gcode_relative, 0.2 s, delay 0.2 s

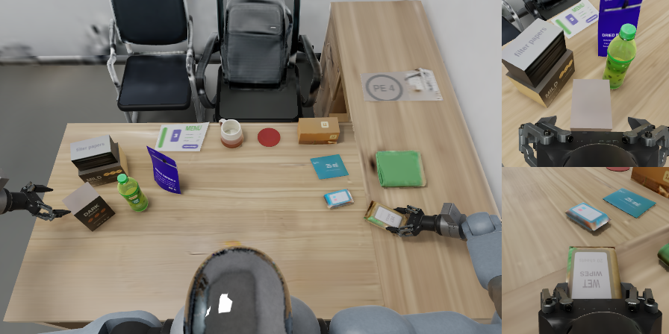R 425 -485 14, 37 65 -67, 87 -49 0, 68. L 422 568 197, 38 -38 -84, -71 -71 0, 103. Camera -41 -21 1197, 50 1 -87, 0 -100 -1

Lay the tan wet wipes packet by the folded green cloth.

T1 G91 G1 X0.2 Y-0.2 Z-0.4 A0.0 B0.0 C0.0 S100.4
T2 G91 G1 X0.0 Y0.0 Z0.0 A0.0 B0.0 C0.0 S102.9
